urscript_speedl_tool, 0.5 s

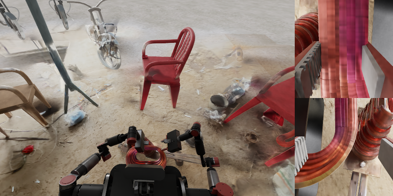R 129 1023 436, -64 77 3, 4 -1 100, 61. L -16 1078 447, 25 97 0, -3 0 -100, 31. Camera 1487, 1 74 67, 100 -1 0

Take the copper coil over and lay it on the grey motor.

speedl(in_tool([0.005, 0.003, 0.014, 0.00, 0.00, 0.00]), a=5) # right
rq_move(37) # right
speedl(in_tool([0.001, -0.002, 0.001, 0.00, -0.01, 0.00]), a=5) # left
rq_move(255) # left
